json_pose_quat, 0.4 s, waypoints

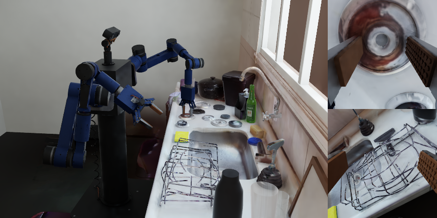R 332 -503 296, 79 1 -61, -32 -84 -43, 75. L 367 310 27, 0 0 -100, 90 -44 0, 48. Base. Camera 579 -1695 790, -17 92 -34, 98 18 0
{"right": {"position": [0.332, -0.503, 0.296], "rotation": [0.130, -0.862, 0.248, -0.424], "gripper": 0.075}, "left": {"position": [0.367, 0.310, 0.027], "rotation": [0.000, -0.849, -0.529, 0.001], "gripper": 0.048}, "base": [0.000, 0.000, 0.000]}

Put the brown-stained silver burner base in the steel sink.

{"right": {"rotation": [0.130, -0.861, 0.248, -0.424]}, "left": {"position": [0.368, 0.312, 0.018], "gripper": 0.050}, "base": [0.000, 0.000, 0.001]}
